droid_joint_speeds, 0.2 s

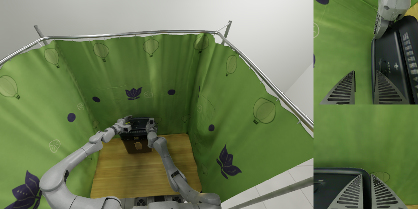R joints -41 18 -24 -99 28 -65 -53, 723 35 410, 88 0 -48, 0 -100 -1, 18. L joints -68 72 150 -113 -23 6 -10, 691 206 484, 76 -43 -48, -53 0 -85, 51. Camera -51 27 1428, 69 -4 -72, -6 -100 -1

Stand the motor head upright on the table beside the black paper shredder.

[-0.31, -0.40, -0.39, -0.27, -0.20, 0.61, 0.19, 1.00, 0.00, 0.00, 0.00, 0.00, 0.00, 0.00, 0.00, 0.57]
